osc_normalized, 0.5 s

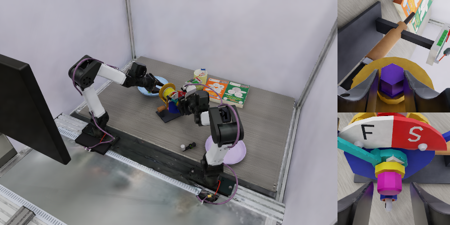R 270 -35 143, 50 82 -27, 86 -50 6, 42. L 360 123 137, 74 -44 -51, 44 -26 86, 24. Camera -623 -412 1006, 65 33 -69, 45 -89 0

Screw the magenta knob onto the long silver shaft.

[0.000, -0.004, 0.003, -0.006, -0.011, 0.000, 1.00, 0.000, 0.000, 0.000, 0.000, 0.000, 0.000, 1.00]
